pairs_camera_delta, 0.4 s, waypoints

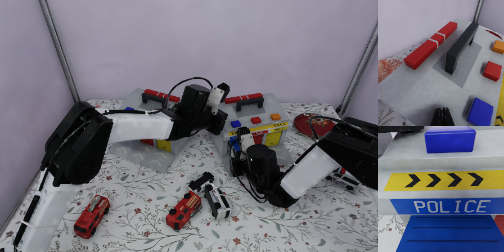R 156 85 844, -25 -37 89, 97 -17 19, 0. L 111 -30 830, 64 -10 76, 71 44 -55, 0. Camera 657, -1 -77 -64

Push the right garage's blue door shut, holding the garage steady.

R: position x=+0 y=+7 z=+14 rotation rx=-1.7 ry=+0.1 rz=+0.0 | L: position x=-5 y=+26 z=+15 rotation rx=-3.4 ry=-2.1 rz=+2.7
